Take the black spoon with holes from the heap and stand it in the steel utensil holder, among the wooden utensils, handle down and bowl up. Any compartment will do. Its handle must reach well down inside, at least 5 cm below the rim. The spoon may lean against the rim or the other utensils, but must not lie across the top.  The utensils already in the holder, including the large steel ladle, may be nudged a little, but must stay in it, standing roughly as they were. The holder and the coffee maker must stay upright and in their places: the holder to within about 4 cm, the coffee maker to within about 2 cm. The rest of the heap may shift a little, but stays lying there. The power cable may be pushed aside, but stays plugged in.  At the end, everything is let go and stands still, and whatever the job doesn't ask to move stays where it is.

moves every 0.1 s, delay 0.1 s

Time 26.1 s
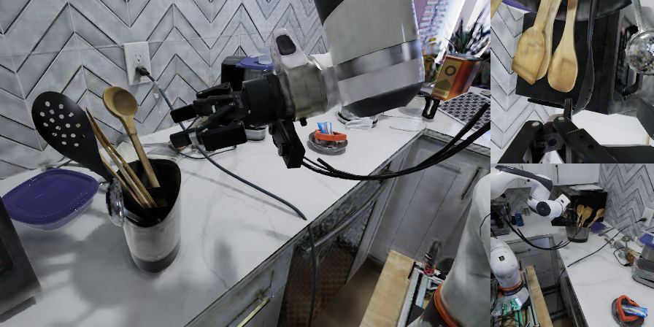C532 R475549351406531486519512402067e632495313

hold
hold
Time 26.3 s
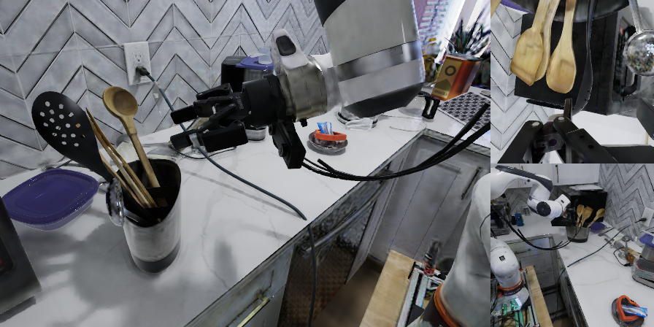C532 R475549351406531485519511403067e633495313

hold
hold
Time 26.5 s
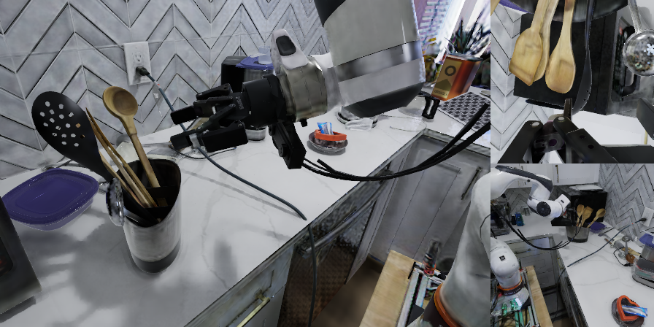C532 R475549350406531485519511403067e633495313

hold
hold
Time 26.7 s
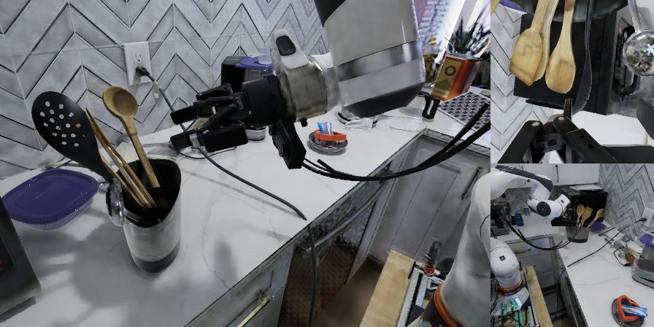C532 R475549350406531485519511403067e633495314

hold
hold
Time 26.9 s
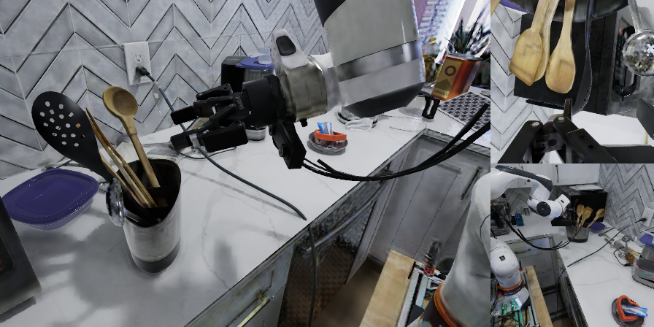C532 R475549351406531485519511403067e633495314

hold
hold
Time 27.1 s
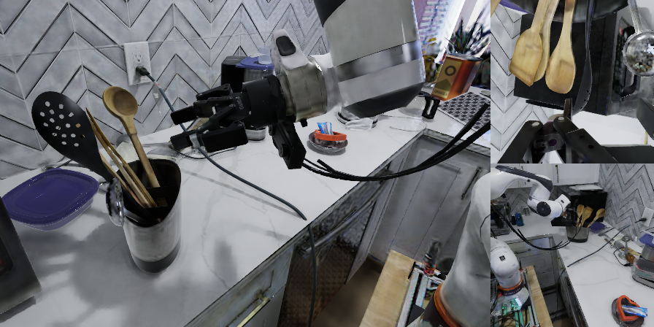C532 R475549351406531485519511403067e633495314

hold
hold
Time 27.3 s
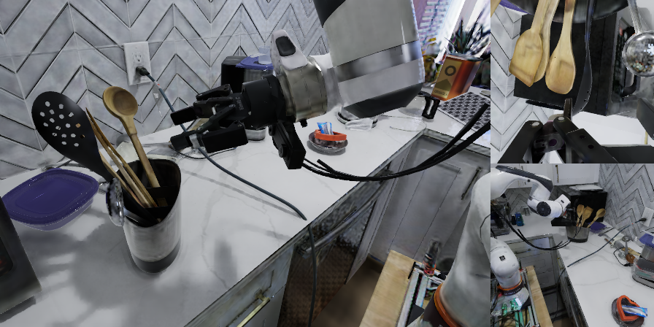C532 R475549351406531485519511403067e633495314

hold
hold
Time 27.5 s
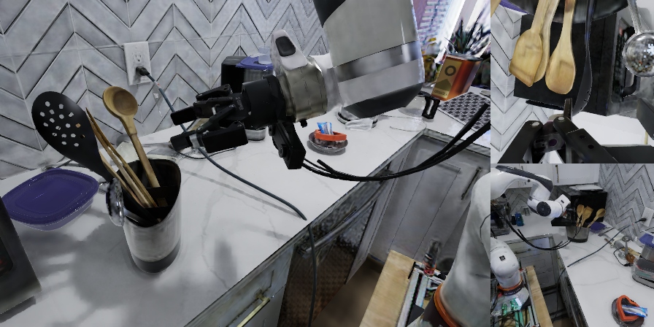C532 R475549351406531485519511403067e633495314

hold
hold
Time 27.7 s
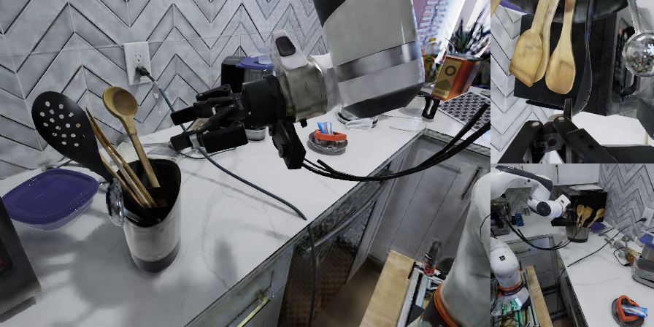C532 R475549351406531485519511403067e633495314

done
